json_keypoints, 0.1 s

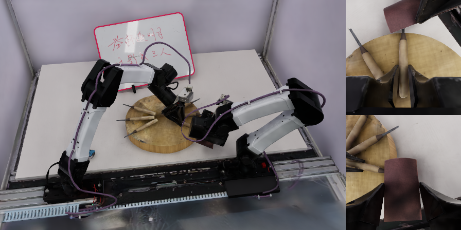R 152 -189 73, 83 -10 -55, -32 -89 -32, 66. L 233 -104 64, -45 -64 -63, -82 57 1, 15. Camera -739 62 1041, 72 -10 -69, -13 -99 0
{"right": {"points": [53.1, -177.3, 139.4, 166.2, -150.4, 87.0, 138.6, -227.1, 59.0]}, "left": {"points": [287.3, -28.1, 139.6, 218.8, -94.5, 64.6, 247.7, -114.5, 64.2]}}

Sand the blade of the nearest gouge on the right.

{"right": {"points": [85.5, -182.3, 121.1, 204.5, -164.8, 88.9, 188.9, -225.4, 66.7]}, "left": {"points": [282.0, -22.9, 118.8, 219.0, -86.8, 38.5, 235.5, -98.1, 37.0]}}
